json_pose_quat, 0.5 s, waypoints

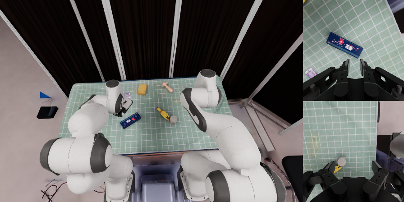R 326 -253 299, -1 -1 -100, -100 1 1, 85. L 380 226 192, 1 1 -100, -87 50 0, 25. Camera -193 16 1187, 56 0 -83, -3 -100 -2
{"right": {"position": [0.326, -0.253, 0.299], "rotation": [0.007, 0.704, -0.711, 0.000], "gripper": 0.085}, "left": {"position": [0.380, 0.226, 0.192], "rotation": [0.007, -0.500, 0.866, 0.003], "gripper": 0.025}}

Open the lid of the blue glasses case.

{"left": {"position": [0.425, 0.207, 0.092], "rotation": [-0.001, -0.303, 0.953, 0.001], "gripper": 0.000}}
